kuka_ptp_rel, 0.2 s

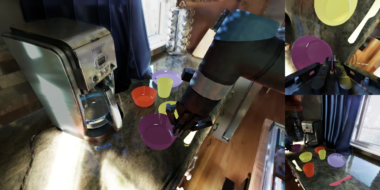R joints -164 -102 133 -134 -87 76, 349 255 105, 21 12 -97, -84 -49 -24, 3. Camera 251 516 429, 54 -59 -60, -74 -67 -1

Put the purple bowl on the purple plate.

PTP_REL {A1 -3.73, A2 1.72, A3 -3.11, A4 1.63, A5 -0.36, A6 0.77}
GRIP(0.0)
